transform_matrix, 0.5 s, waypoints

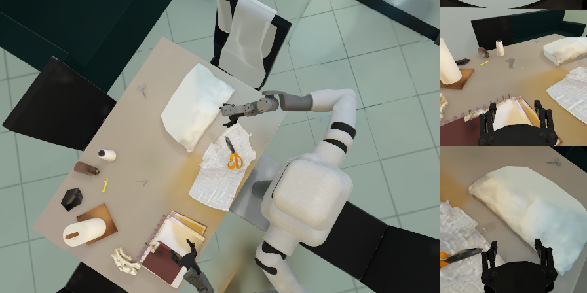R 413 -166 138, 60 38 -71, 66 -73 17, 72. L 263 433 169, 89 -38 -26, -40 -92 -3, 72. Camera 266 107 1356, 7 -11 -99, -85 -53 0
right matrix: 0.455 0.661 0.597 0.413 0.569 -0.731 0.376 -0.166 0.685 0.169 -0.709 0.138; gripper: 0.072
left matrix: 0.226 -0.395 0.890 0.263 -0.126 -0.918 -0.376 0.433 0.966 -0.027 -0.257 0.169; gripper: 0.072

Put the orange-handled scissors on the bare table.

right matrix: 0.102 0.943 0.316 0.367 0.871 -0.238 0.429 -0.126 0.480 0.232 -0.846 0.112
